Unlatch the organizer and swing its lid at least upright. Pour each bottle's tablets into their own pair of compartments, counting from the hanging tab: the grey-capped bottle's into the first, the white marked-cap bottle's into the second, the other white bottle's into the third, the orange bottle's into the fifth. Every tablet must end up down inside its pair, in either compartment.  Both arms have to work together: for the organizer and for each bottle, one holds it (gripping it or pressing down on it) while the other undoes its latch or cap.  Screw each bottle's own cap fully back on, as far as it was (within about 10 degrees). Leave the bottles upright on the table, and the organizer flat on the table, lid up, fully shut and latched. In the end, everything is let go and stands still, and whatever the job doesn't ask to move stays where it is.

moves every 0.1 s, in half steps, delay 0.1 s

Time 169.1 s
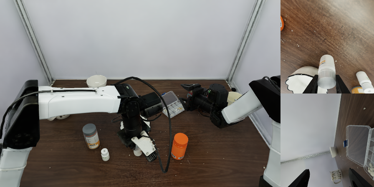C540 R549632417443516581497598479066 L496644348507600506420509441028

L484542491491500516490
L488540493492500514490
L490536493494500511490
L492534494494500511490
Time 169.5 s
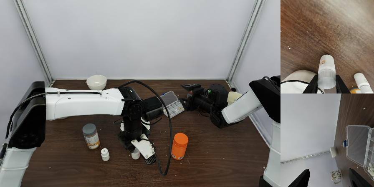C540 R549632417443516581497598479066 L495649348502600503420503440028

L492526494495500506490
L494522495495500506490
L494518495496500505490
L494516495496500505490
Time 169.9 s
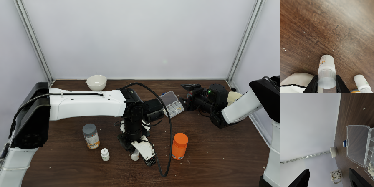C540 R549632417443516581497598479066 L495650348501600503420502440028

L494516495496500505526
L494516495496500505526
L494516495496500505524
L494512495
L495508496
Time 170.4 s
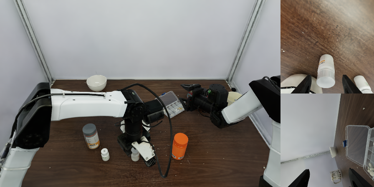C540 R549633417443516581497598479066 L495652348499600502420501440052

L495504496
L495502496
L495502496
L495502496
L497502498
hold
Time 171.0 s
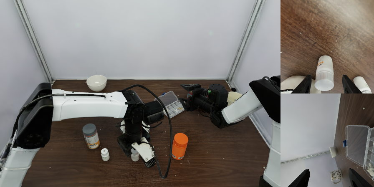C540 R549633417443516581497598479066 L494652347499600501420500440052

hold
hold
R504522481509484467517 L502470501503500492500
R509544462519468434517 L505440504508500486500
R517552450532458404511 L510412500508500476500
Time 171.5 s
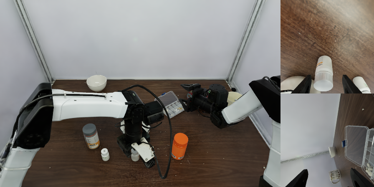C540 R550636416442520579508598480083 L494652347498600501420499440052

R519542447543452392500 L516382499508500466500
R518532449551448384500 L521376536502492457500
R519532447554446381500 L522388574496484455500
R521538448555446376500 L525414613489476454500
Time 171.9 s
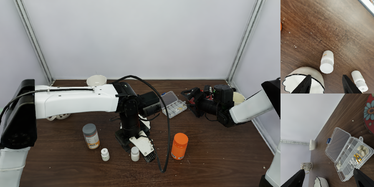C540 R554640409441535572556582506083 L496640348512599501422510438052

R525540449555446376500 L528428640486472452500
R521524458563446378500 L532448641484474451460
R518508469572448379500 L538466633480476450460
R505534484556456405500 L545470633481476446460
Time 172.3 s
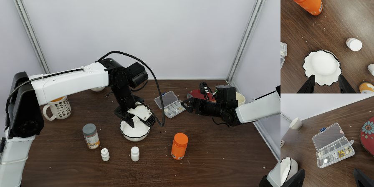C540 R558642403446547570584535541083 L497632371532595498439519423014

R489566494535466429500 L554462642484472438486
R486580502516478455500 L558458653487468430495
R488580503505486469500 L561456660489464424500
R492546504506492482500 L561462663490462420500
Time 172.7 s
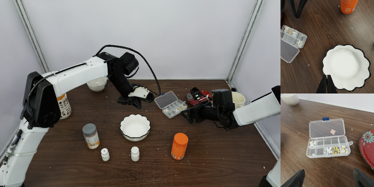C540 R557652401450555567582505556083 L501632394555584497460524412000

R492514507509494492500 L560468661492460417500
R490502507508496496500 L556478649493458415500
R492504504 L553482639493456415500
R493506502 L541526605479452424500
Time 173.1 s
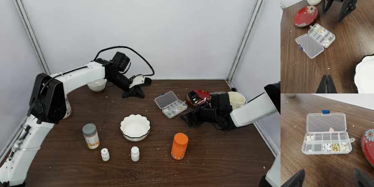C540 R557653402451554568582501558083 L504636412575566505486523404000

R492508501 L532560584466450432500
R493508502 L534570558469462447500
R494506501 L545560546483474460500
L547520540498486469500
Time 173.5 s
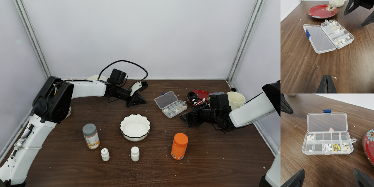C540 R556655402451555568581500558083 L507658421585551514516500401000

R499496502 L541492533506492475500
L534462528513498480500
L526458522514500485500
L522460517514500488500
